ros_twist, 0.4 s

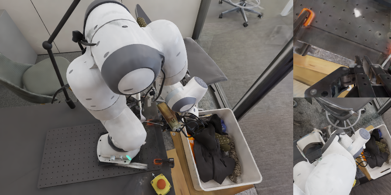R 204 68 187, -39 -15 -91, -40 92 1, 10. Camera 76 -287 1028, 5 56 -83, 100 -9 0

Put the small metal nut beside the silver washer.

twist: {linear: {x: 0.063, y: -0.020, z: -0.097}, angular: {x: 0.10, y: -0.39, z: -0.48}}
gripper: {position: 0.000}
